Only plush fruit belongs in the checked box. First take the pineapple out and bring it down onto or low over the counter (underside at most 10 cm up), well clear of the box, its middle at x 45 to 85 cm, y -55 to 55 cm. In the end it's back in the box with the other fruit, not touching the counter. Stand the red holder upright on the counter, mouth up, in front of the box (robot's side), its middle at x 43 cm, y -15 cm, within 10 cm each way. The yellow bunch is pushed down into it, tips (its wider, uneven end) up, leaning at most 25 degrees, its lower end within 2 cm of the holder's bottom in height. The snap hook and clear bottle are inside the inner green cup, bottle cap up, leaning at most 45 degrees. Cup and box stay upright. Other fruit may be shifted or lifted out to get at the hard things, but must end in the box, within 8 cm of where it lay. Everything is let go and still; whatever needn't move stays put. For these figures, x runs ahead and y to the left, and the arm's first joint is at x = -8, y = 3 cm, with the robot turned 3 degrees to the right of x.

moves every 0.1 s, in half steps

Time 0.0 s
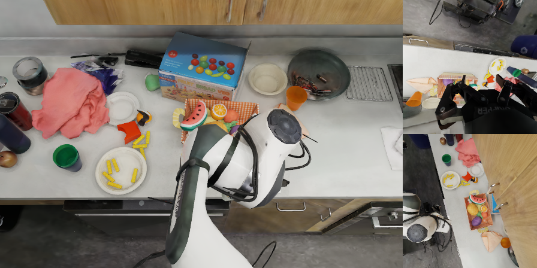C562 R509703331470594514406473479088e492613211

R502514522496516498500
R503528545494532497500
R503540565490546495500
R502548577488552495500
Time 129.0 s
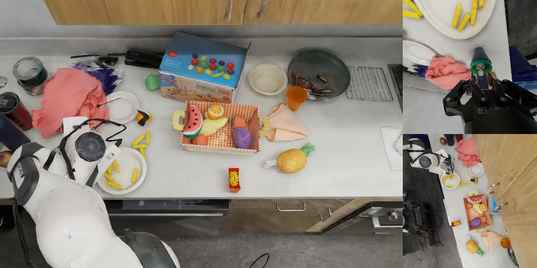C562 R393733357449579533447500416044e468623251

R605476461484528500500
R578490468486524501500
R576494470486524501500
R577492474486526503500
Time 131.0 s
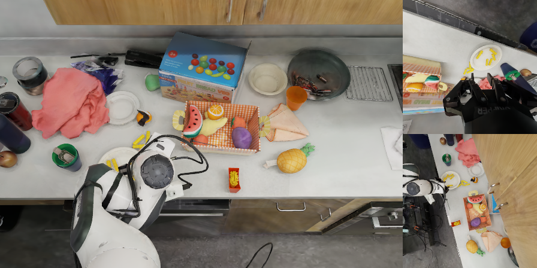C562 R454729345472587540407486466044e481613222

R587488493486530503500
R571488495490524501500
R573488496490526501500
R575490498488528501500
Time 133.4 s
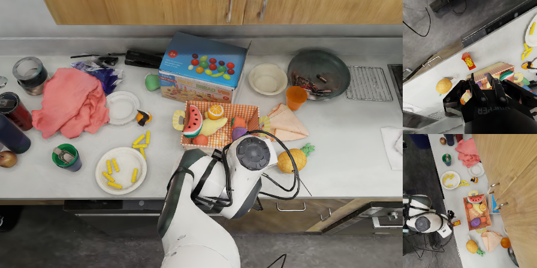C562 R524728341497596528412484544044e488613224

R602506527484532500500
R586506527486526499500
R591510530486528499500
R595514534486530499500
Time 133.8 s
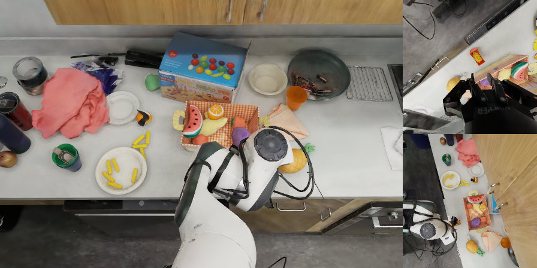C562 R535728343499597524418486556044e491614229

R605514535484534498500
R589514533486526499500
R593518536484528498500
R596520540484530498500
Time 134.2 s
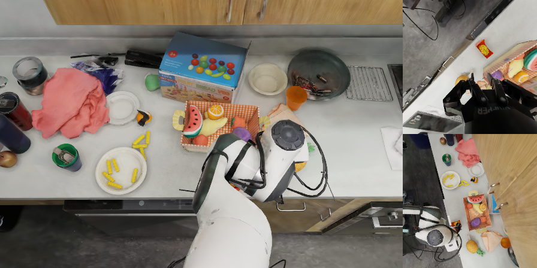C562 R546729345501598520426488566044e495616236

R606522543482534498500
R590520540486528499500
R594524542484528496500
R596528544484530496500
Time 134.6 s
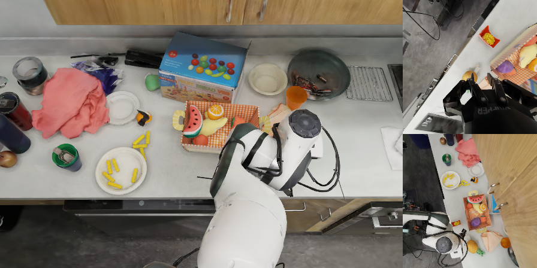C562 R557731348503599515436490576044e500620243

R602528545482532496500
R590526542484526496500
R586526539486524497500
R577524536486522497500
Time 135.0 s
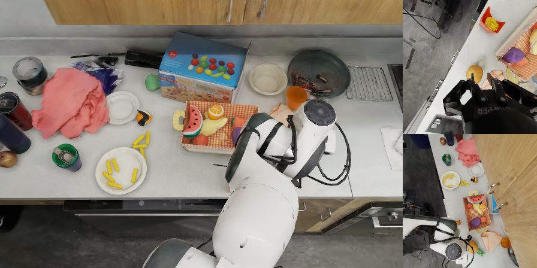C562 R568734352503599511445493583044e505624251

R569522533486520495500
R561520531488518495500
R555518528488516495500
R548516523488514495500
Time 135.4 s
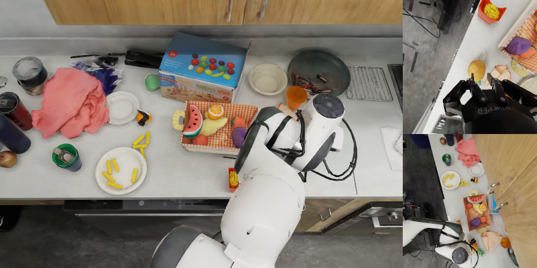C562 R574735354504600508451495587044e507628256

R544514521488512495500
R542514518490512495500
R541514516490512495500
R541514516490512495500
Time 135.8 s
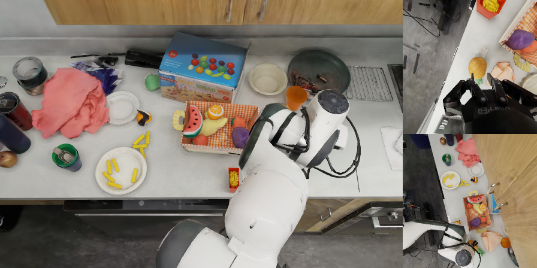C562 R577736356504600507454496589044e509630259

R535514514490510495500
R529512513490508495500
R523512510490506495500
R519510510492506495500
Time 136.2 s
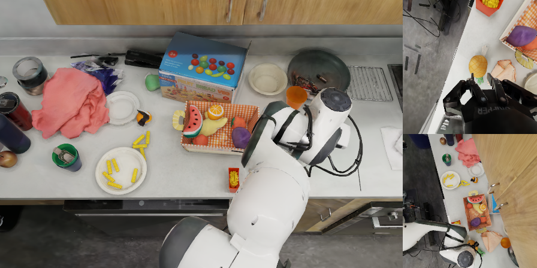C562 R578736356504600506456496590044e510632260

R519510508492504495500
R517510508492504495500
R517508508492504495500
R513506507496502496500
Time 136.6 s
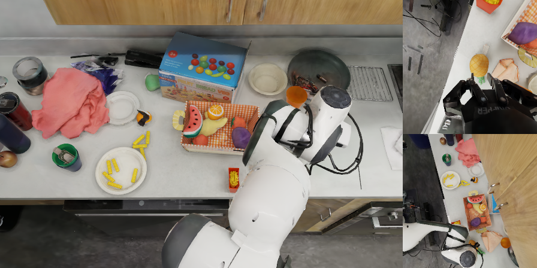C562 R580738357505600503457499590044e511633262

R507502507
hold
R498496500
R496496498
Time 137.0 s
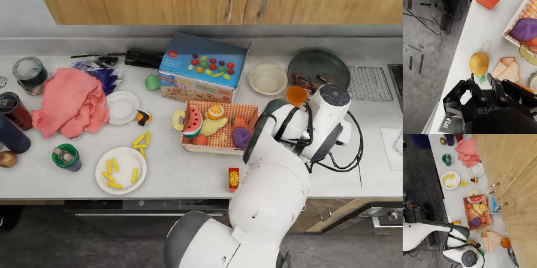C562 R581738358506600503458500591044e511634263

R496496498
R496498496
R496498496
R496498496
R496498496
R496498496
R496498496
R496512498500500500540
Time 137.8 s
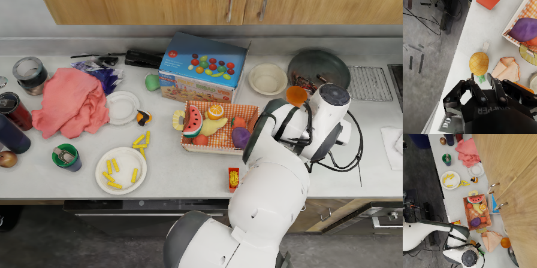C562 R581738358506600503458500591045e511634263

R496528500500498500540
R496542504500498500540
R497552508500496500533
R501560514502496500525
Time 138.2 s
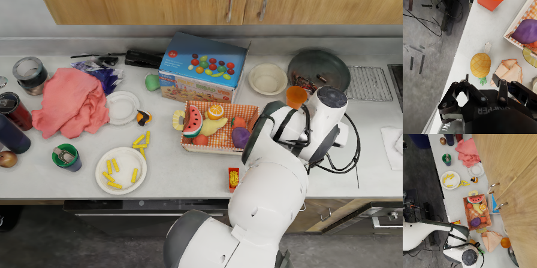C562 R580742357506600501457501590077e511635264

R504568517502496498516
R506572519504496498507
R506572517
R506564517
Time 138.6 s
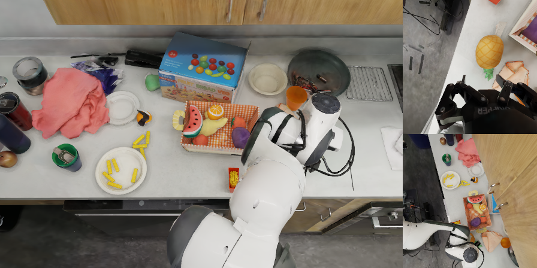C562 R580750357506600500457502590089e512638267

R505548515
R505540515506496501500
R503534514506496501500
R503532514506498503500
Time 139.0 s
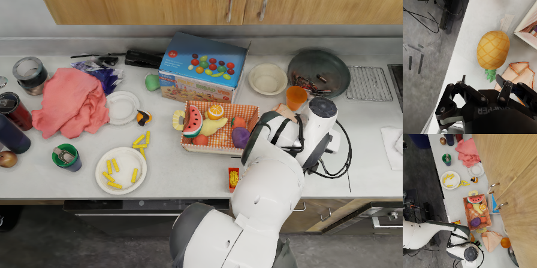C562 R581755357507600500457503590089e513640268

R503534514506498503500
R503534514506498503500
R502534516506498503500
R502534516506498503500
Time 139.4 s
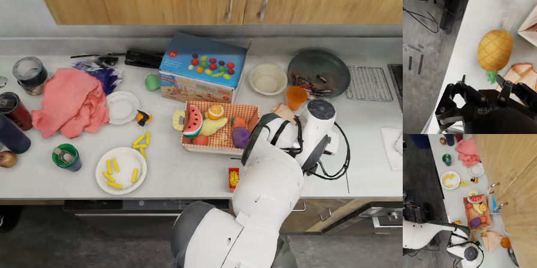C562 R581758357507600500457503590089e513641269

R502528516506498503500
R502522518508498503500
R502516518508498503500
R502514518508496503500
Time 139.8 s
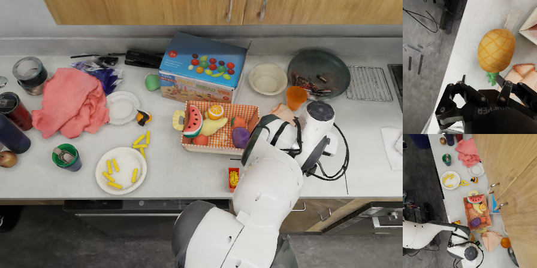C562 R581759357507600500457503590089e513642270

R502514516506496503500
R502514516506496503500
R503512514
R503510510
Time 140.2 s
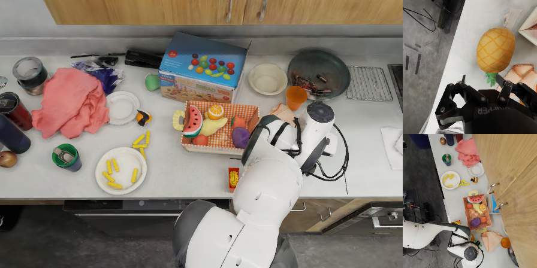C562 R581760358506600502456501590089e514642270

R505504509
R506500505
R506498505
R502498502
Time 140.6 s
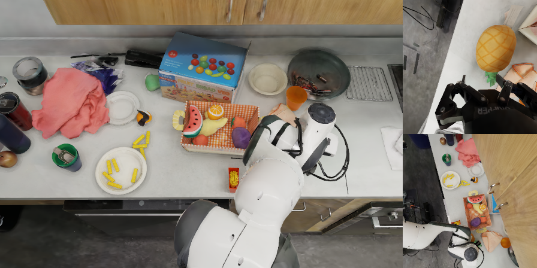C562 R582761359506600503455500589089e514643270

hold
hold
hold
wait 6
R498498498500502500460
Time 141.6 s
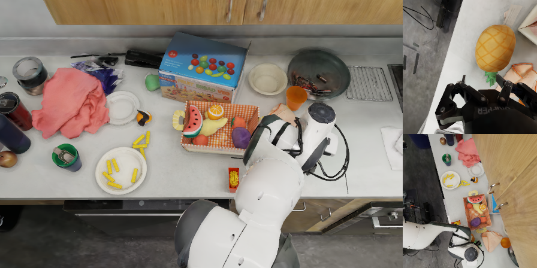C562 R581761360506600503455500589087e515643270

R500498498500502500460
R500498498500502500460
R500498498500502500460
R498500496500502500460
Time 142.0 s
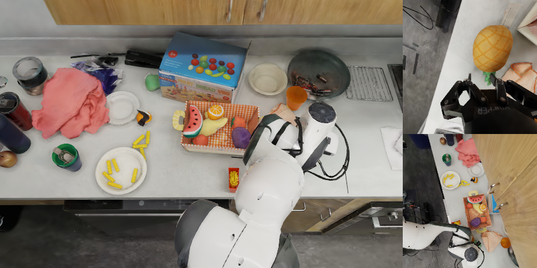C562 R582760360506600503455500589054e515643270

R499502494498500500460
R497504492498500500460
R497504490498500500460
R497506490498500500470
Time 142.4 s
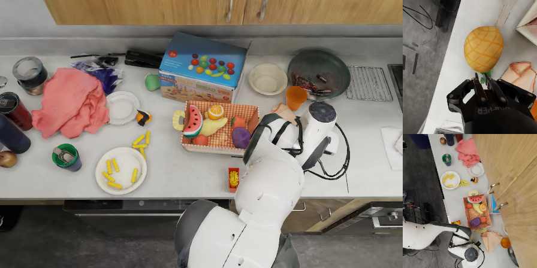C562 R582760360506600504455499589017e515643270

R497506490498500500479
R497506492498500500488
R497504494
R494502495
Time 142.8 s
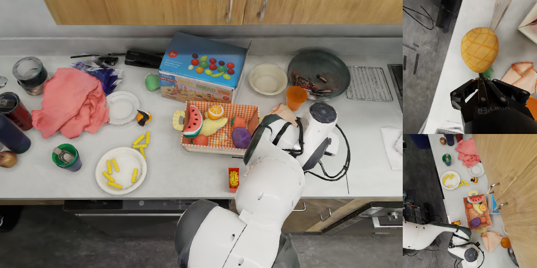C562 R582760360506600503456500590000e515643270

R494502497
R494502497
R494502497
R494500499
R496500500
R496500500
R496500500
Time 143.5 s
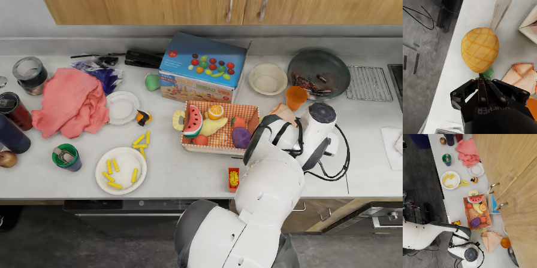C562 R582761359506600503455500589000e514643270

hold
hold
hold
hold
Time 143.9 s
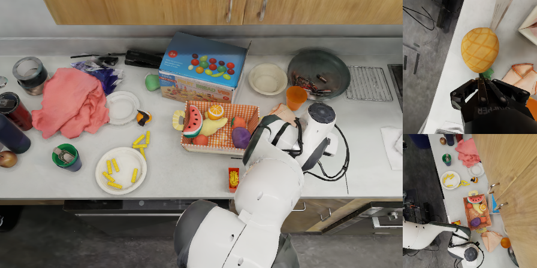C562 R581761359506600503455500589000e514643270

hold
hold
R500498502500498500540
R500498500500494500540
R500496500500492500540
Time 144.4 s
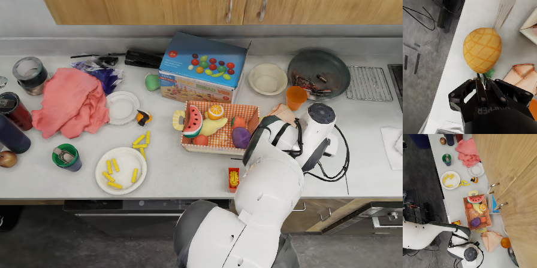C562 R581761358506600502455501589016e514643270

R498494504502490500540
R497494508502486500540
R499494510502484500540
R499492510502484500540
